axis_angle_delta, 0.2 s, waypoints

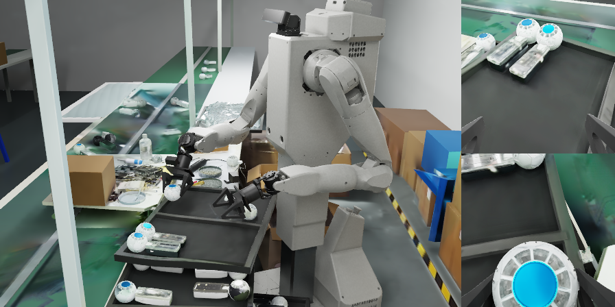R 566 22 155, 47 55 -69, 75 -66 -1, 68. L 455 241 163, 93 -2 -36, -3 -100 -1, 89. Camera 936 1632 907, -33 -88 -34, -94 35 0

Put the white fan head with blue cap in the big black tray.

right position: 1.8 0.4 -1.2; rotation: -0.65 0.06 0.75 1.5; gripper: 4.8
